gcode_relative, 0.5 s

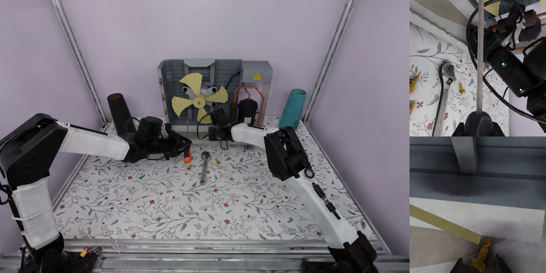R 589 -60 39, 75 15 -64, 15 -99 -5, 31. L 398 60 137, 57 -69 -45, 5 -52 86, 26. Camera -176 -38 661, 77 4 -64, 4 -100 -1

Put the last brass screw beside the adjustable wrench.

T1 G91 G1 X0.0 Y-0.9 Z-1.4 A-0.1 B0.2 C-0.1 S24.9
T2 G91 G1 X0.7 Y0.6 Z3.2 A-0.3 B-0.4 C0.1 S0.0
